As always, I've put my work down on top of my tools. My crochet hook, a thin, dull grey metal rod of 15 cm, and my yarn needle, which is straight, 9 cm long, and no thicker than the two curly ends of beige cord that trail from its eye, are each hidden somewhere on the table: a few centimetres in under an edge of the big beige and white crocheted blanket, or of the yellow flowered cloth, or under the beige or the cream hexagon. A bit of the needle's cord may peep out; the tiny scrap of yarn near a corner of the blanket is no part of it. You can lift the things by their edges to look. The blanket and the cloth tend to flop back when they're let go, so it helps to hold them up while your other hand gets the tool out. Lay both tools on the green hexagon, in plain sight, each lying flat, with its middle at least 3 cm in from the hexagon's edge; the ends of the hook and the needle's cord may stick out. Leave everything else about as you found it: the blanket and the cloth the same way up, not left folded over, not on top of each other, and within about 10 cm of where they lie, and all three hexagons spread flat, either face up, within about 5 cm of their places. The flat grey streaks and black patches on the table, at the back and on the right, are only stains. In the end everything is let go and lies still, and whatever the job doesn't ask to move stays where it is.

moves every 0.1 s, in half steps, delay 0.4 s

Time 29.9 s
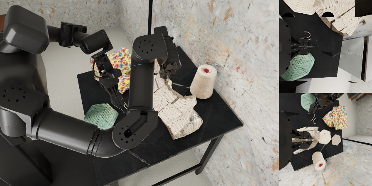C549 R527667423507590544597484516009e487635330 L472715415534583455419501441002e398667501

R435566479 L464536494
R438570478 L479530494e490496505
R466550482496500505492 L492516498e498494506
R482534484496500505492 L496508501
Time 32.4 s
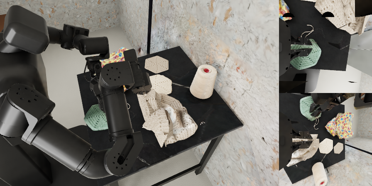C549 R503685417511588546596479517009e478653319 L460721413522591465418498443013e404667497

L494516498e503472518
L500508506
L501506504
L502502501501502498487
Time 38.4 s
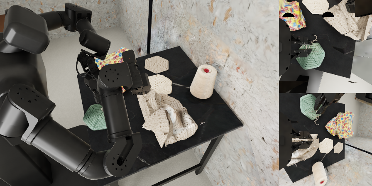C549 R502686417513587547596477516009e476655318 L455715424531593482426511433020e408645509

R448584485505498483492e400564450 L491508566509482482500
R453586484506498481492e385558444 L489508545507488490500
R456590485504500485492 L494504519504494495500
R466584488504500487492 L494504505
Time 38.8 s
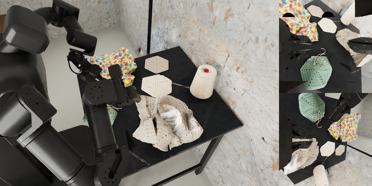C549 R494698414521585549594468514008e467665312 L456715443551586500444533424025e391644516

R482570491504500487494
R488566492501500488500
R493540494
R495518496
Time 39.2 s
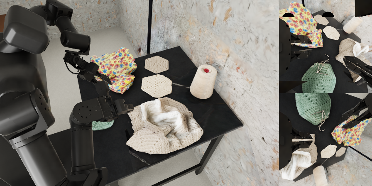C549 R486714412535577554587452513003e446676301 L456716453559580510455542421025e381643519

hold
hold
hold
hold
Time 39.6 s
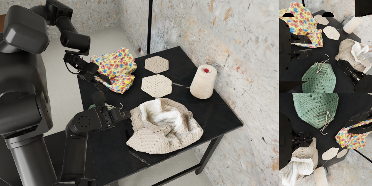C549 R485724411541573554583445512000e437677297 L456716453558581510455542421025e381643519

hold
hold
hold
hold
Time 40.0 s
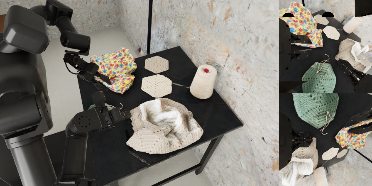C549 R485724411541573554583445512000e437677297 L455716453558581510455542421025e381644519

hold
hold
hold
hold
hold
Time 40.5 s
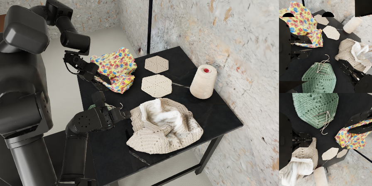C549 R485724411541573554583445512000e437677297 L455716453558581510455542421025e381644519

hold
hold
hold
hold
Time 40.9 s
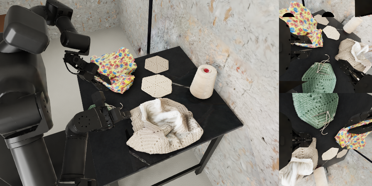C549 R485724411541573554583445512000e437677297 L455716453558581510455542421025e381644519

R488476499 L511520505505502506500
R476454497 L524542509507502512500
R474450509501496517520 L530540513506500508500
R479464515500494535520 L528530512
R500458521500498542517 L515522506
R504456522500498544507 L505516504
R507458525500498542500 L503510503
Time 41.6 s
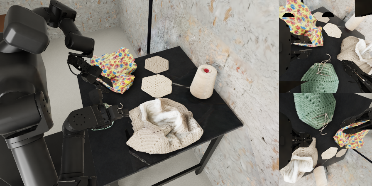C549 R481719410538575554585448513001e439677298 L458722454555583511452542423025e385646517

R508462523498500541500e547502561 L503510503
R509470519499500531500e534502549 L499508502499500502474
R510476515501500519500 L495508503499500502474
R505490506499500510500 L492510500499500504481
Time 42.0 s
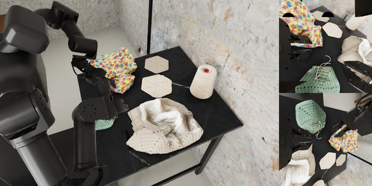C549 R476714414509584553596479517018e448677306 L461725455555583512452543423026e387647516

R508494502 L485512500498500506489
L485510500500500506489
L485510500501500504489
L487510501
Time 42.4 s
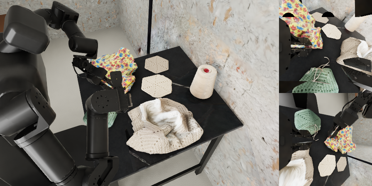C549 R476709417491585552598499519019e454677315 L463724455556582512454544423012e388647516

L487510501
L489510501
L489510501
L489510501
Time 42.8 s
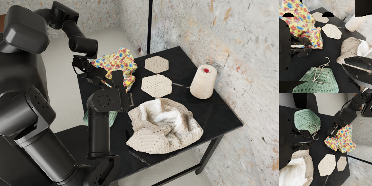C549 R477709417490585552598500519019e455677315 L463724455556582513454544423011e388647516

L490510499
L490510499
L489510501
L489510501
L489510501
L490488505496502507490
L490464512493502510490
L498432522489500509490
L518404530489498503490
L522396540491498502490
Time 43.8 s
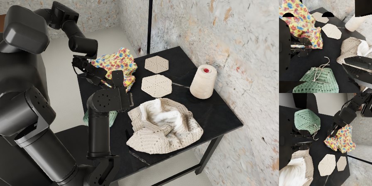C549 R477709417490585552598500519019e455677315 L462724455555583512453543423011e387646516

L521398542491498502490
L521402550489498501490
L521404556489498501490
L519410564491496502490
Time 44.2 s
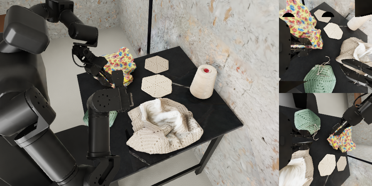C549 R477709417490585552598500519019e455677315 L458713458546589504448530420011e383638520

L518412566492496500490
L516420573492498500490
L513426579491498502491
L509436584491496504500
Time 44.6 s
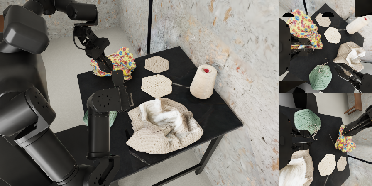C549 R477709417490585552598500519019e455677315 L459696466540591495447519418011e377628522

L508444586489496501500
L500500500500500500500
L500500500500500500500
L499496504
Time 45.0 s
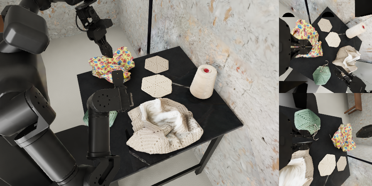C549 R477709417490585552598500519019e455677315 L460683480536593488446510416000e371623522

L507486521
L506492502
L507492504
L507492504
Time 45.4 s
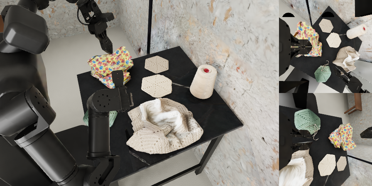C549 R477709417490585552598500519019e455677315 L459681485534593484446505416000e368622522

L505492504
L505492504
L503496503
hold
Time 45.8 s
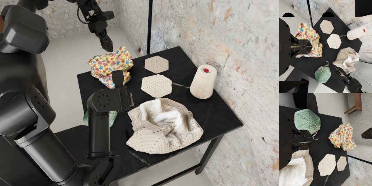C549 R477709417490585552598500519019e455677315 L459680486534593484446505416000e368622522

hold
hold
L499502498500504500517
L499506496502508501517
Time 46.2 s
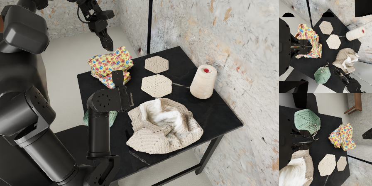C549 R477709417490585552598500519019e455677315 L460679486535593485447506416000e368622522

L494518484504520501515
L493526475505532504506
L487536467507542506500
L486542461507548506500
L485544458507550506500
L484544462507548506500
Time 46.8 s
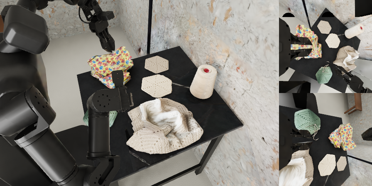C549 R477709417490585552598500519019e455677315 L461680485534593484438509422015e367622522

L484544462507548506500
L484544462507548506500
L485544465507548506500
L487542465507548506500
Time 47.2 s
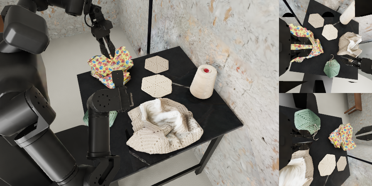C549 R477709417490585552598500519019e455677315 L459687479526594479416512447016e369624522

L489542466507548506500
L489542468507548506500
L489542468507548506500
L489542468509548505500
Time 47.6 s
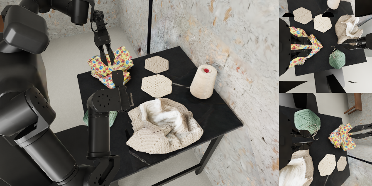C549 R477709417490585552598500519019e455677315 L458694471516596478403512481016e373627522

L489540468509548505500
L488540469507546506500e543530488
L491540472507546504500e544532486
L494540471507548504500
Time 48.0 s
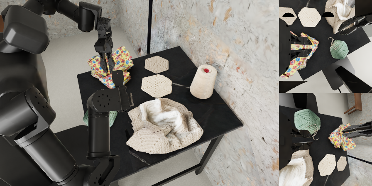C549 R477709417490585552598500519019e455677315 L456701465507598480402510517016e381630521

L495546474507548504500
L497558476507544506500
L494550484507534506500
L495536490505526504500
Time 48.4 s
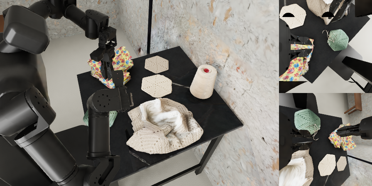C549 R477709417490585552598500519019e455677315 L455708459499599485414506550016e390634519

L497520497501512502500
L497510497
L496504499
L495504496
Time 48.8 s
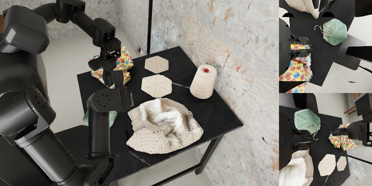C549 R477709417490585552598500519019e455677315 L455717455493599491431502573016e399638515

L494504498
L494504498
L496502499
hold
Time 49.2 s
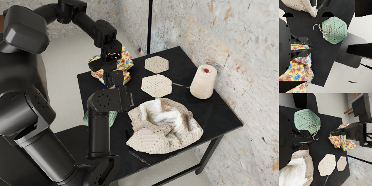C549 R477709417490585552598500519019e455677315 L455718455493599492434501575016e401638515

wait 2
L494518498
L490534497501502502500
L490538499
L498534499
L505524504
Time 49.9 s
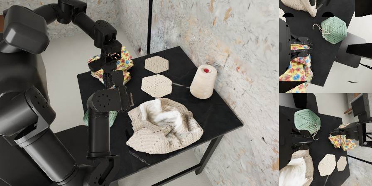C549 R477709417490585552598500519019e455677315 L454719455492599491434501575016e401639515

L507514506
L512508510
L512508510
L510506507
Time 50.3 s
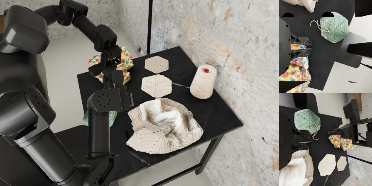C549 R477709417490585552598500519019e455677315 L453726454491599492434500575016e401641514

L508506507
L505504504500500500484
L503504503500498500484
L502504507502498501490
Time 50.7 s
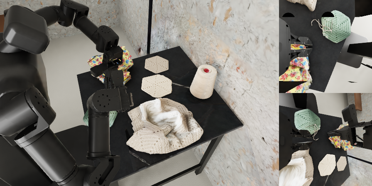C549 R477709417490585552598500519019e455677315 L455728456491599492434500575016e402641513

L500504506
L500504506
L500504506
L500504506
